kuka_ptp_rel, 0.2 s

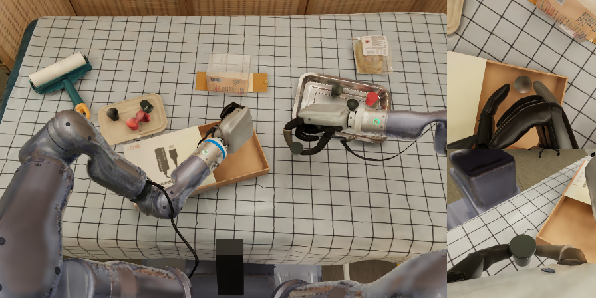R joints 44 -93 25 -27 -168 71 92, 349 -135 97, -65 49 -58, 60 80 0, 24, tips -1 97 112, -16 120 140, -25 79 102, -36 79 79, -53 78 71. L joints -68 -109 -2 -86 39 69 111, 424 41 69, 29 19 -94, 55 -84 0, 32, tips 34 92 115, 61 119 134, 54 77 86, 61 79 67, 72 81 52. Camera -3 -1 860, 41 4 -91, 7 -100 -2

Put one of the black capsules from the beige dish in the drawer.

R: GRIP(0.0)
L: PTP_REL {A1 3.50, A2 9.96, A3 0.83, A4 -8.00, A5 2.02, A6 -1.54, A7 -6.05}
L: GRIP(47.0)
L: SET_thumb({thumb_x 0.9, thumb_y -1.1, thumb_z 1.6})
L: SET_index({index_x 0.1, index_y 3.3, index_z 0.9})
